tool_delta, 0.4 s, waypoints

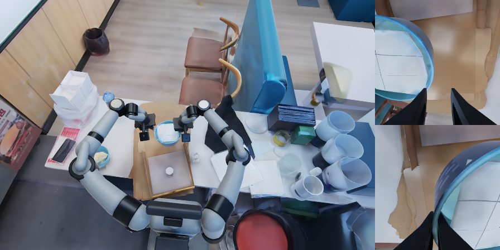R -25 996 563, -17 98 3, -97 -17 -17, 4. L -183 937 540, 16 99 5, -98 16 -8, 26. Camera 1186, 1 86 52, 100 -1 0

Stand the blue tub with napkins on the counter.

R501504501500501498496 L499497501501502502501
